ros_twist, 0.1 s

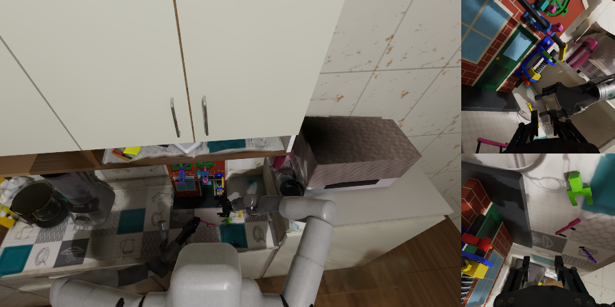R 472 -1 110, 22 61 -77, -95 -5 -30, 36. L 400 104 153, 83 -56 4, -42 -57 70, 18. Camera -78 -32 1231, 63 -2 -77, -1 -100 2

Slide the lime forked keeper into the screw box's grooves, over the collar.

right_twist: {linear: {x: -0.010, y: -0.144, z: -0.070}, angular: {x: -0.62, y: 0.25, z: 0.86}}
right_gripper: {position: 0.037}
left_twist: {linear: {x: 0.000, y: 0.000, z: 0.000}, angular: {x: 0.00, y: 0.00, z: 0.00}}
left_gripper: {position: 0.018}
